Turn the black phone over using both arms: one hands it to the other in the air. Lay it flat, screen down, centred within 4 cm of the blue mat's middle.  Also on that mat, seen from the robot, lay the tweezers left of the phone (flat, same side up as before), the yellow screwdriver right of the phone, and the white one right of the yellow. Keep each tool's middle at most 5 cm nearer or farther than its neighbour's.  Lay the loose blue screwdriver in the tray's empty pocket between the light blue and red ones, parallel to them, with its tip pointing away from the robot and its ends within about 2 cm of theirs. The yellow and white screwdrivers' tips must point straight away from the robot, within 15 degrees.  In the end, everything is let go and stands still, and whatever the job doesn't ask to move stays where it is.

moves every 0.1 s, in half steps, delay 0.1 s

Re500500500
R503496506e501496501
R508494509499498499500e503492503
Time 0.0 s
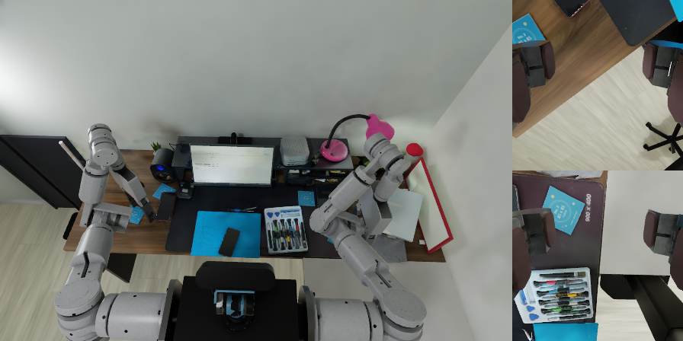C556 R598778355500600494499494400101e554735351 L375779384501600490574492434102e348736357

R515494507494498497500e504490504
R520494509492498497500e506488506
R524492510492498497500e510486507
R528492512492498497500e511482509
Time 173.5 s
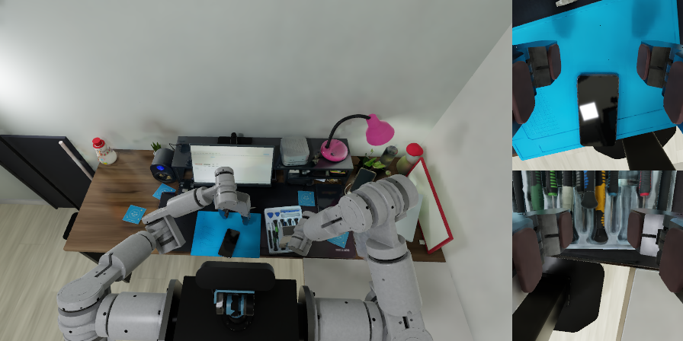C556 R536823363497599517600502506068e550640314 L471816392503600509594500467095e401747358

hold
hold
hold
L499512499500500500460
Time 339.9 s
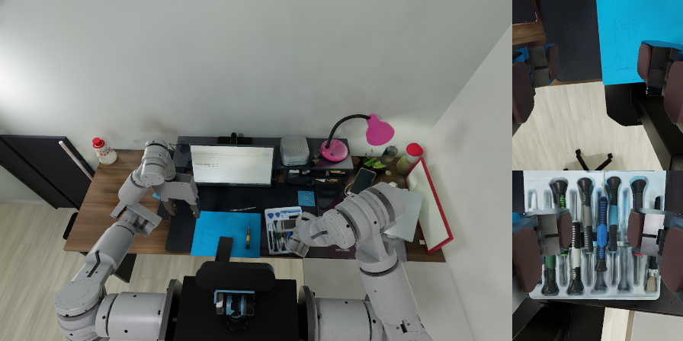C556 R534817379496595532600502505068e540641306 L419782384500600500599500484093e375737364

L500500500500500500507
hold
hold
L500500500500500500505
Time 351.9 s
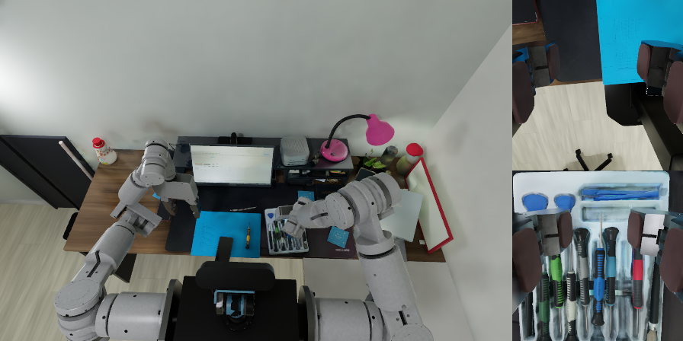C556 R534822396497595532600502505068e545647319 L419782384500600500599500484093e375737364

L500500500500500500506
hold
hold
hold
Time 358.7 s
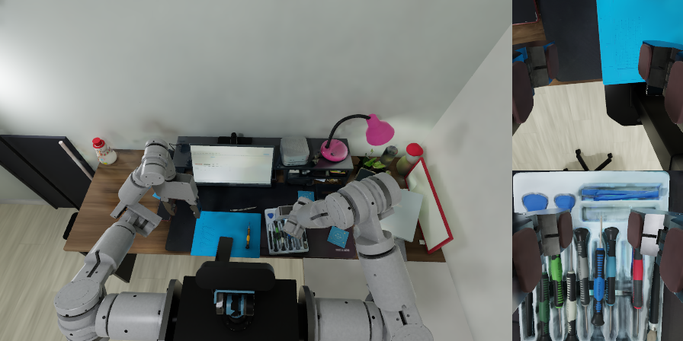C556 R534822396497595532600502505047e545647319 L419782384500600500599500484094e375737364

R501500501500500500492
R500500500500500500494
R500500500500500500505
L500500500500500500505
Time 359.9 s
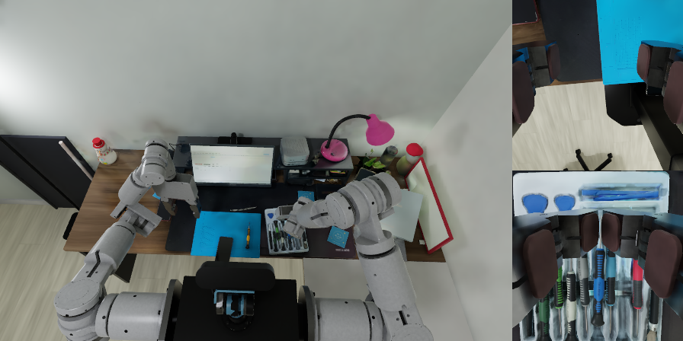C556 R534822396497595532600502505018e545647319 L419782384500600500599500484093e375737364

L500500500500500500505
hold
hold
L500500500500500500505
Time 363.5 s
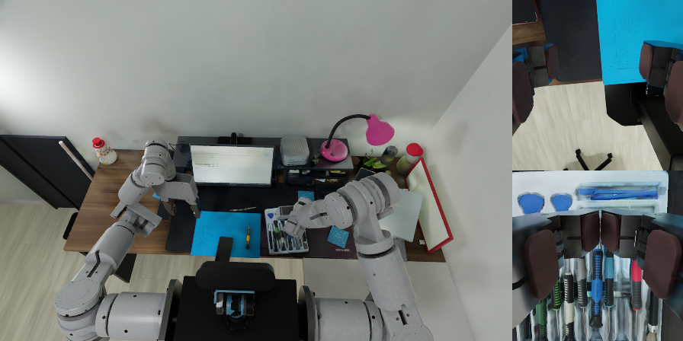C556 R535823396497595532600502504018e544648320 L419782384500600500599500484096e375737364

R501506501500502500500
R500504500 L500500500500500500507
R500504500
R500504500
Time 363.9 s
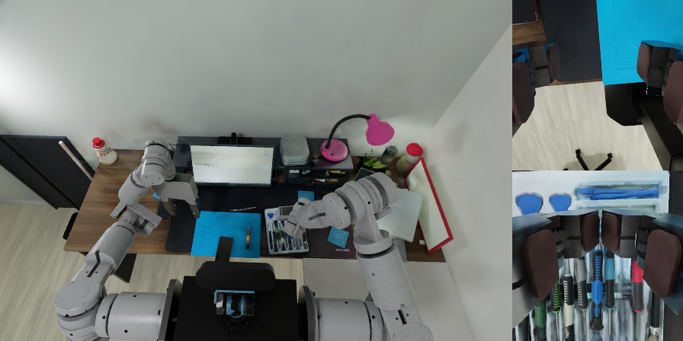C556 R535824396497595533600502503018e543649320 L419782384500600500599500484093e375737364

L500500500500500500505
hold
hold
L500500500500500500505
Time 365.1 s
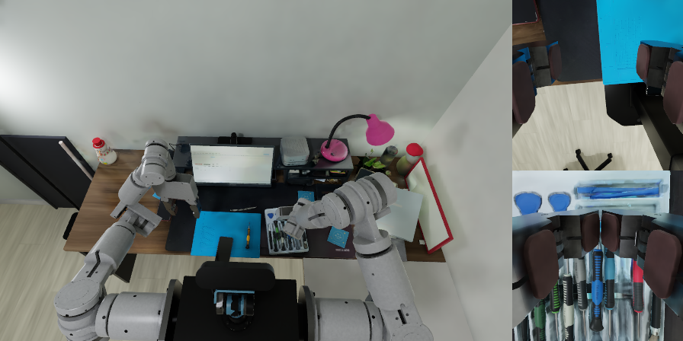C556 R535824396497595532600502503018e543649320 L419782384500600500599500484095e375737364

hold
hold
L500500500500500500506
hold
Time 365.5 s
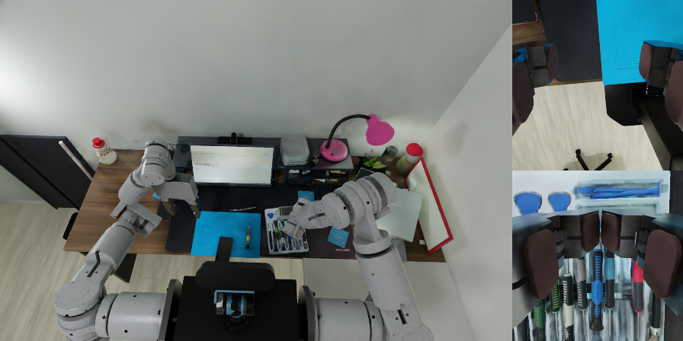C556 R535824396497595532600502503018e543649320 L419782384500600500599500484096e375737364

hold
L500500500500500500507
hold
hold
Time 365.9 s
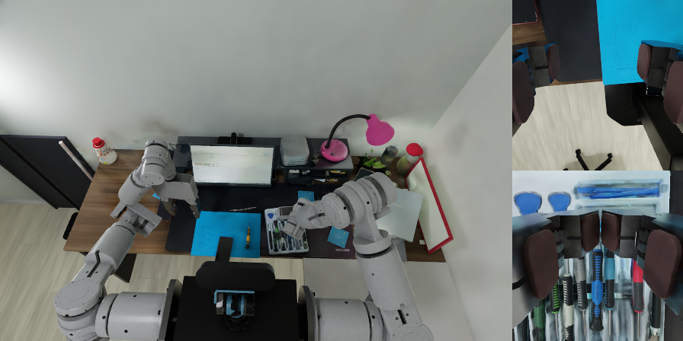C556 R535824396497595532600502503018e543649320 L419782384500600500599500484094e375737364

L500500500500500500505
hold
hold
L500500500500500500505
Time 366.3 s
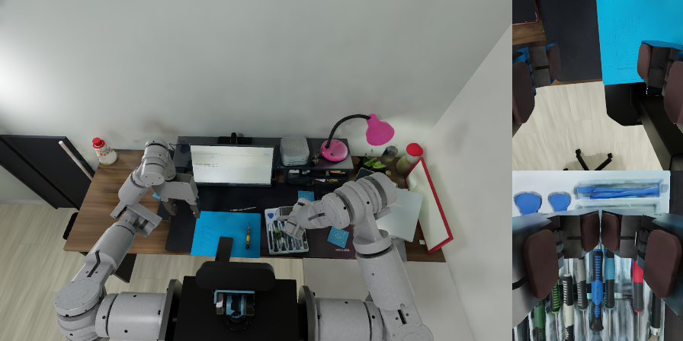C556 R535824396497595532600502503018e543649320 L419782384500600500599500484095e375737364

hold
hold
hold
hold
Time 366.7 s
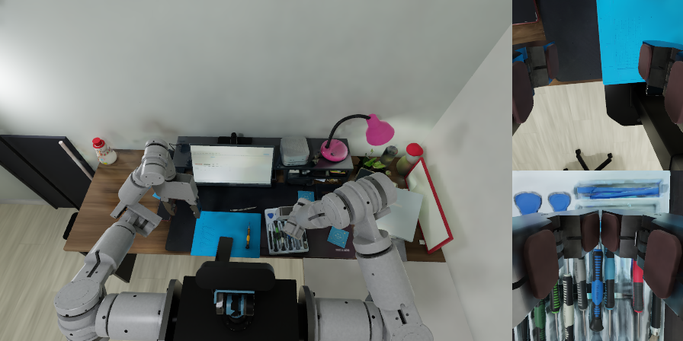C556 R535824396497595532600502503018e543649320 L419782384500600500599500484095e375737364

hold
hold
hold
L500500500500500500505
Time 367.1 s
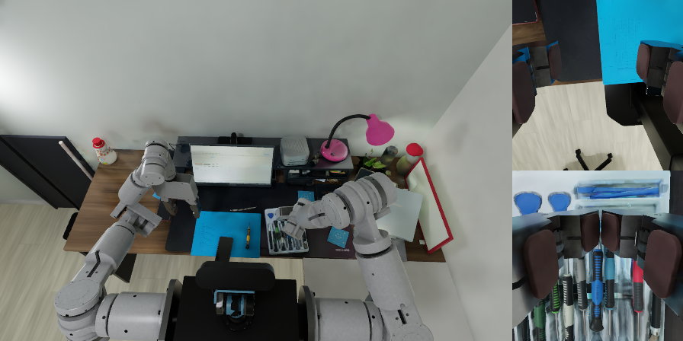C556 R535824396497595532600502503018e543649320 L419782384500600500599500484095e375737364

hold
hold
L500500500500500500506
hold
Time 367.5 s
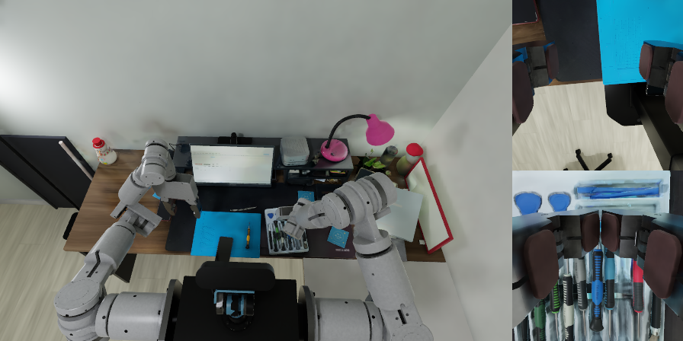C556 R535824396497595532600502503018e543649320 L419782384500600500599500484096e375737364

hold
L500500500500500500507
hold
hold
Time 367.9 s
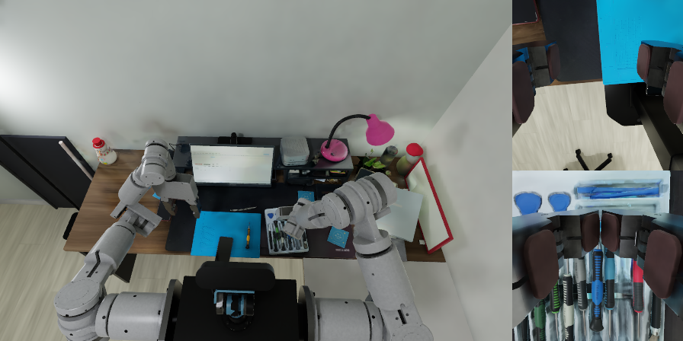C556 R535824396497595532600502503018e543649320 L419782384500600500599500484093e375737364

L500500500500500500505
hold
hold
L500500500500500500505
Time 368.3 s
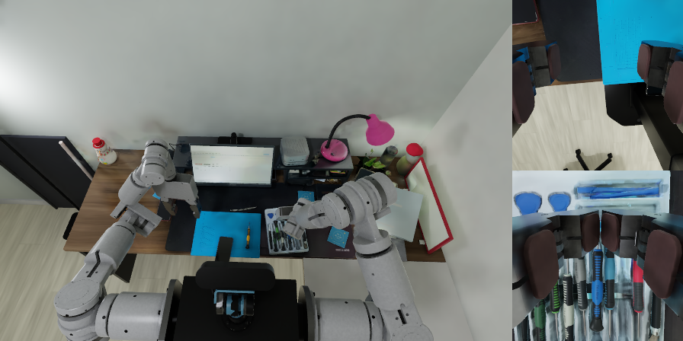C556 R535824396497595532600502503018e543649320 L419782384500600500599500484095e375737364

hold
hold
hold
hold
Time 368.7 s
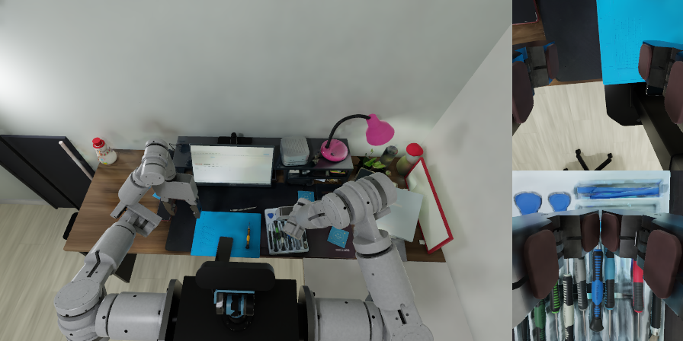C556 R535824396497595532600502503018e543649320 L419782384500600500599500484095e375737364

hold
hold
hold
L500500500500500500505
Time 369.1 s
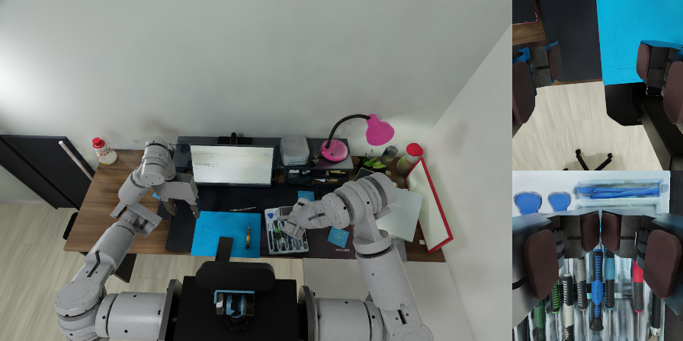C556 R535824396497595532600502503018e543649320 L419782384500600500599500484095e375737364

hold
hold
L500500500500500500506
R500502500
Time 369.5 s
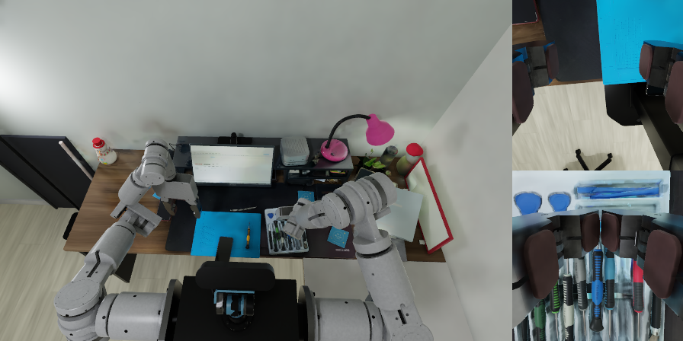C556 R535824396497595532600502503018e543649320 L419782384500600500599500484096e375737364

R499502499
R497504500 L500500500500500500507
R497504500
hold
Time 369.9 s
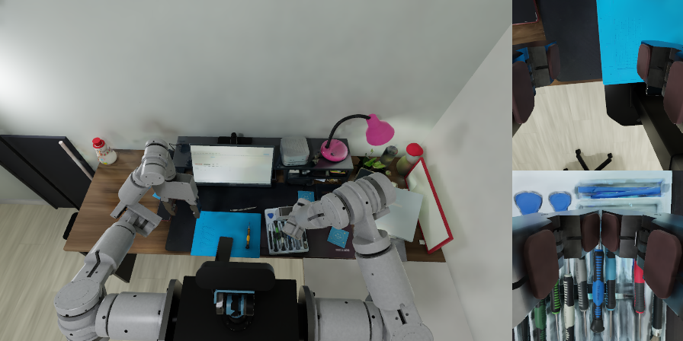C556 R534825396497595533600502503018e543650320 L419782384500600500599500484093e375737364

L500500500500500500505
hold
hold
L500500500500500500505
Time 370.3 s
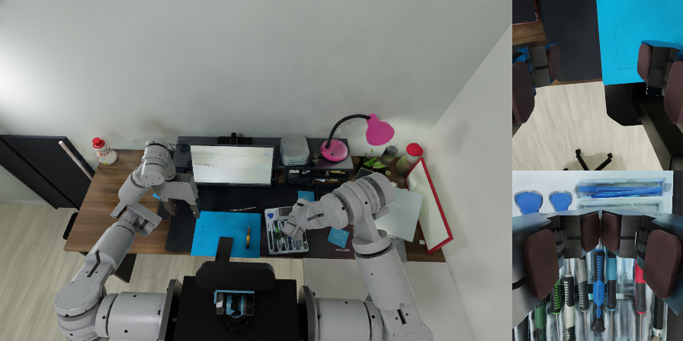C556 R534825396497595533600502503018e542650320 L419782384500600500599500484095e375737364

hold
hold
hold
hold
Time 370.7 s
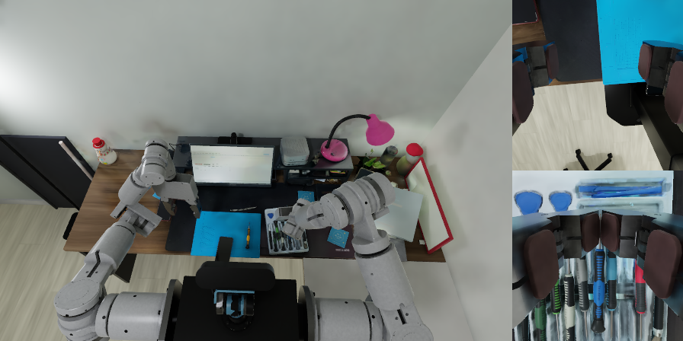C556 R534825396497595533600502503018e542650320 L419782384500600500599500484095e375737364

hold
hold
hold
L500500500500500500505
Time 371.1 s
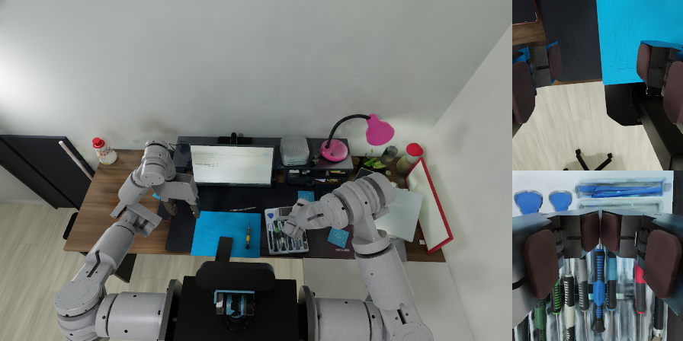C556 R534825396497595533600502503018e542650320 L419782384500600500599500484095e375737364

hold
hold
L500500500500500500506
hold
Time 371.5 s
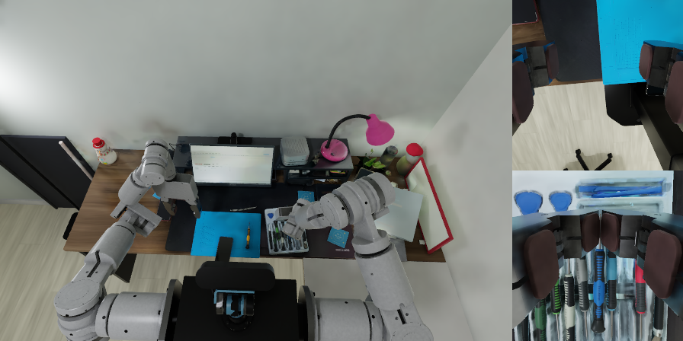C556 R534825396497595533600502503018e542650320 L419782384500600500599500484096e375737364

hold
L500502500500500500507
hold
hold
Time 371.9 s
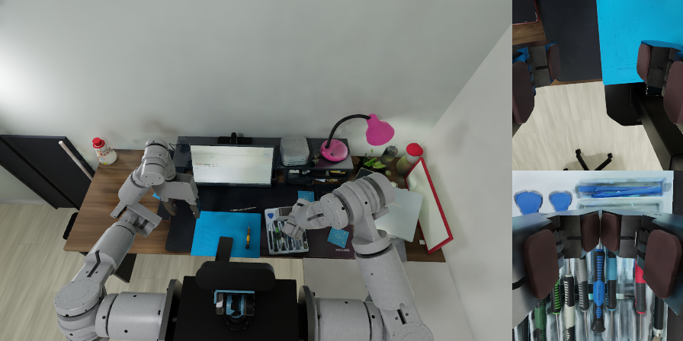C556 R534825396497595533600502503018e542650320 L419782384500600500599500484093e375737364

L500500500500500500505
hold
hold
L500500500500500500505
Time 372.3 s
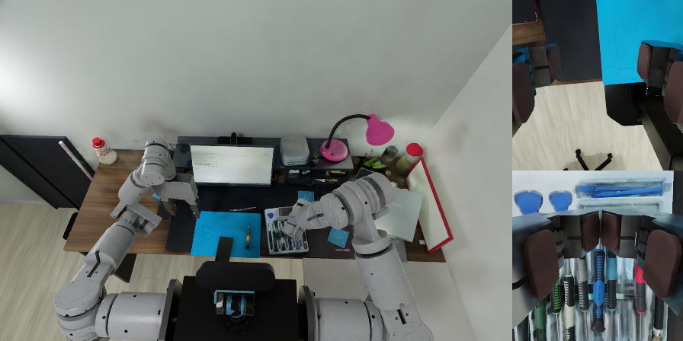C556 R534825396497595533600502503018e542650320 L419782384500600500599500484095e375737364

hold
hold
hold
hold
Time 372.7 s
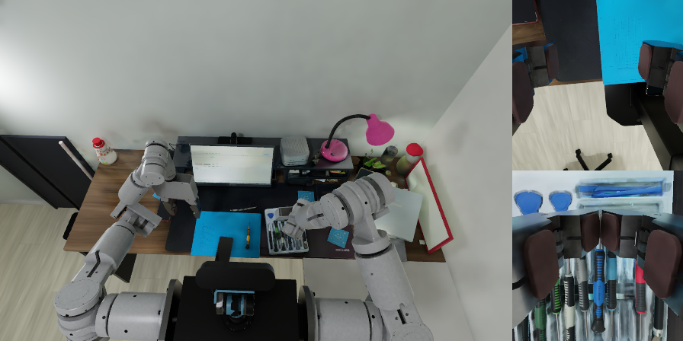C556 R534825396497595533600502503018e542650320 L419782384500600500599500484095e375737364

hold
hold
hold
L500500500500500500505
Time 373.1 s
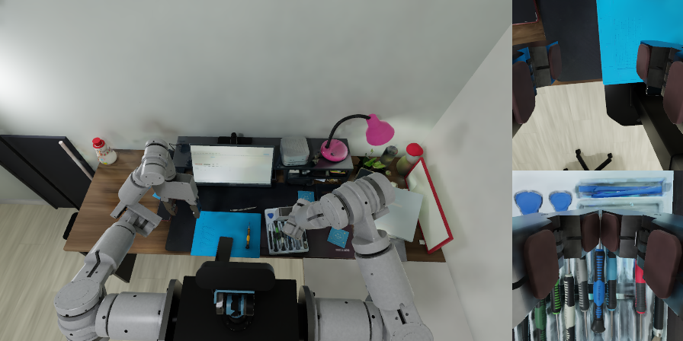C556 R534825396497595533600502503018e542650320 L419782384500600500599500484095e375737364

hold
hold
L500500500500500500506
hold
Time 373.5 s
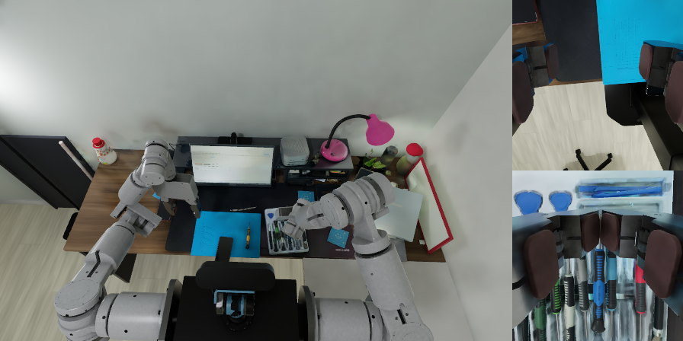C556 R534825396497595533600502503018e542650320 L419782384500600500599500484096e375737364

hold
L500500500500500500507
hold
hold
